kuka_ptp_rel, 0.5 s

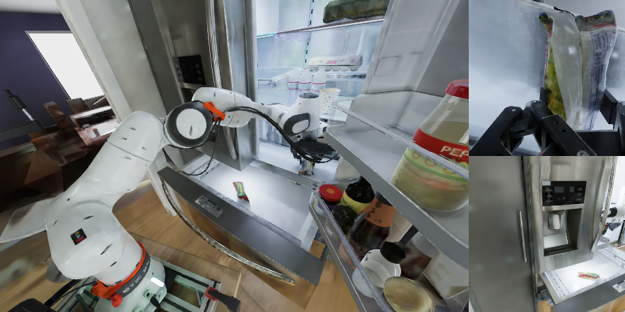R joints -19 55 -31 -66 29 123 -46, 636 -502 18, 13 -11 -98, 8 99 -10, 56. Camera -74 -431 535, 76 34 -56, 34 -93 -10

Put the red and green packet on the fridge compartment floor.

PTP_REL {A1 -0.35, A2 0.13, A3 0.20, A4 0.34, A5 0.18, A6 -0.37, A7 -0.23}
GRIP(88.8)
